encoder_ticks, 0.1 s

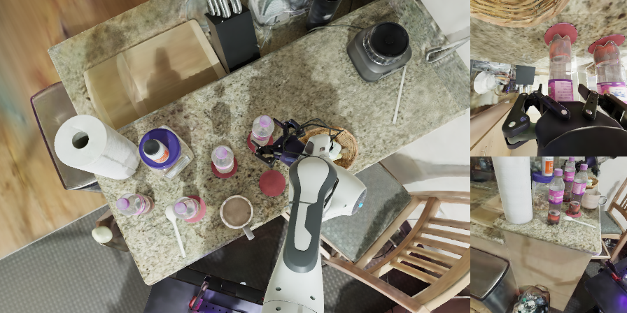R joints -24 23 19 -101 67 127 -112, 735 66 133, 43 74 -51, -87 50 -1, 86. Camera 487 80 1079, 16 5 -99, 28 -96 0
1773,2306,2261,896,2808,3496,772,86

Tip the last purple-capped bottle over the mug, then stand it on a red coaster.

1743,2261,2240,872,2802,3436,777,87
